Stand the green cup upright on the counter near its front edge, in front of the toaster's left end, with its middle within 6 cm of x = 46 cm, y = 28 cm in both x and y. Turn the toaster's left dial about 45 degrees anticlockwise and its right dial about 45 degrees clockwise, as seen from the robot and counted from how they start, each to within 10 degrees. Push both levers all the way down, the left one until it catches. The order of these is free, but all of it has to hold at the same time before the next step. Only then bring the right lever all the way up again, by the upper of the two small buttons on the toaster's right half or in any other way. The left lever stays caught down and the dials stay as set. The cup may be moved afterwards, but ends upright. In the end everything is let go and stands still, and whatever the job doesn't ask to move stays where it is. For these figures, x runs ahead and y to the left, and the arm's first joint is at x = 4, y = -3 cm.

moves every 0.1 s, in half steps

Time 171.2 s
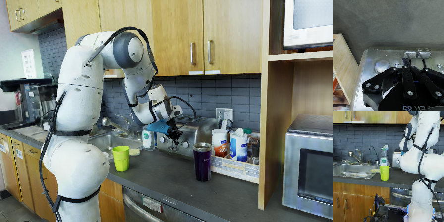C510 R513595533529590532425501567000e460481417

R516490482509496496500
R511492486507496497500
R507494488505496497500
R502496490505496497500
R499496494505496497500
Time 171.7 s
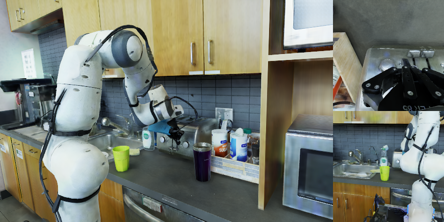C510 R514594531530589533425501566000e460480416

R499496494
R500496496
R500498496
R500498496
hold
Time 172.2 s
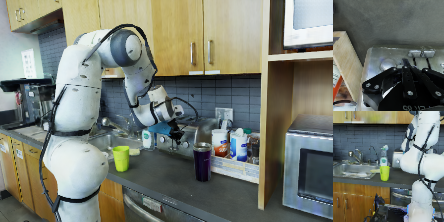C510 R515593530531588535424500565000e459480416

hold
hold
hold
hold
hold
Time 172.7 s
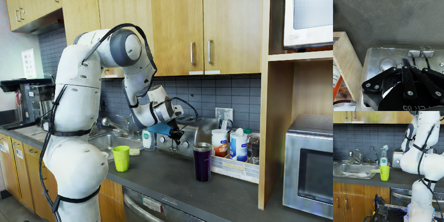C510 R514593530531588536424500565000e459479415

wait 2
R507502510
R512502516
R515502522
R519504526
R520508528
R520512528
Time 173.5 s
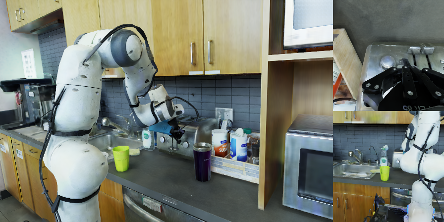C510 R516592532531588537424499565000e460480416

R521514526
R520514524
R518514520
R517514518
R517512516
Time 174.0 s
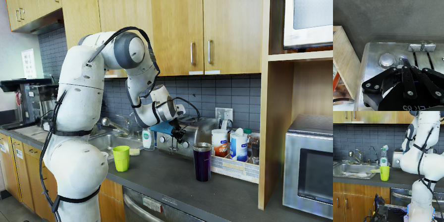C510 R517593534531588537424499566000e461481417

R517512516
R503506501494500501500
R489502485494498501500
R471488467496500500540
R456474448499500498540
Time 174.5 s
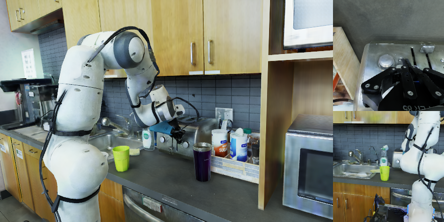C510 R515593533531588537424499565008e460480416

R453464443501500497540
R446444437507500492540
R441430435513502490540
R446434442513502490540
R454444449511502490540
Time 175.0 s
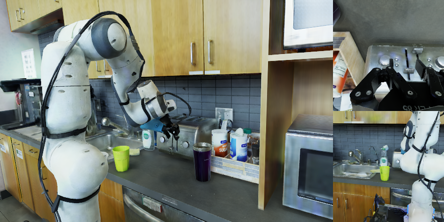C510 R507583525535584541424500565055e450475406

R468462464506502493536
R482480480503500496527
R489490492502500499517
R494496501503500501508
R495498504
